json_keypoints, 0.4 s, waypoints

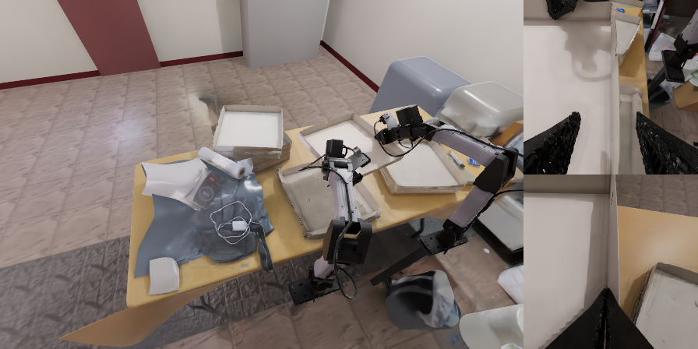R 478 -203 235, 68 9 -73, 14 -99 2, 3. L 291 52 263, 10 -80 -59, -99 -13 1, 63. Camera -122 567 950, 60 -18 -78, -30 -95 0
{"right": {"points": [396.1, -213.6, 323.0, 475.9, -191.8, 235.3, 479.1, -214.3, 235.6]}, "left": {"points": [279.2, 147.5, 334.6, 250.1, 46.3, 263.6, 332.8, 57.2, 263.0]}}

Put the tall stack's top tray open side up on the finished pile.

{"right": {"points": [395.9, -215.6, 326.6, 477.3, -194.3, 240.5, 480.1, -214.1, 240.6]}, "left": {"points": [277.6, 163.5, 347.4, 248.4, 63.6, 274.5, 331.2, 75.0, 273.6]}}
